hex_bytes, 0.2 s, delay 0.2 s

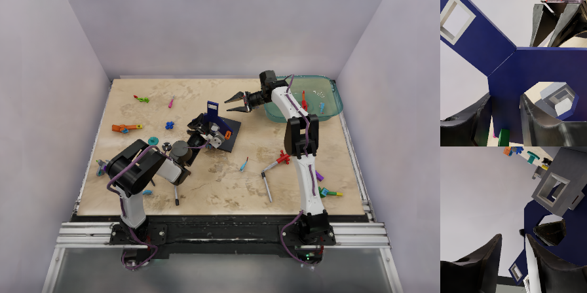R 39 819 648, -92 39 -4, 24 47 -85, 32. L -56 787 558, 48 -17 86, 66 72 -22, 33. Camera 954, 0 87 48, 100 0 0

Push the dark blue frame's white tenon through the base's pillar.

8008008008008008009FC7F580B7FF7FF7F1805FFF
